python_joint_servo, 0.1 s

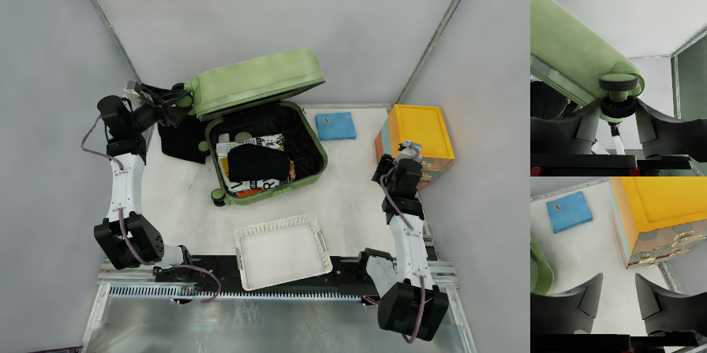R joints -14 51 37 -12 6 2, 298 -387 180, 85 -29 -44, -31 -95 1, 53. L joints 16 82 76 4 54 -83, 405 258 411, 79 -61 -1, -5 -7 100, 55. Camera -161 2 956, 49 3 -87, 1 -100 -3
right.servo_j([-0.239, 0.887, 0.640, -0.203, 0.096, 0.032])
right.gripper.move(0.053)
left.servo_j([0.285, 1.423, 1.335, 0.066, 0.943, -1.452])
left.gripper.move(0.055)

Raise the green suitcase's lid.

right.servo_j([-0.519, 0.889, 0.702, -0.270, -0.271, -0.144])
right.gripper.move(0.057)
left.servo_j([0.283, 1.522, 1.446, 0.111, 0.871, -1.591])
left.gripper.move(0.013)
